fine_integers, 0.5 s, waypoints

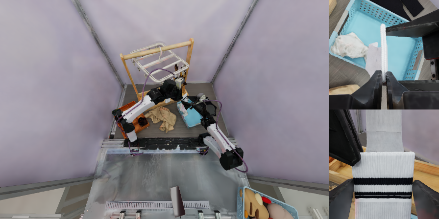R 271 -142 319, 70 68 20, 70 -72 0, 65. L 266 -106 353, 49 -72 -49, -70 -66 28, 4. Camera -188 4 950, 50 2 -86, -1 -100 -3
27062,-14192,31882,-15595,-6354,-19144,6485,26590,-10563,35327,21639,-7365,10607,351

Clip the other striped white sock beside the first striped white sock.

27079,-14188,31613,-15670,-6317,-19067,5903,26581,-10475,35290,21639,-7365,10607,2406
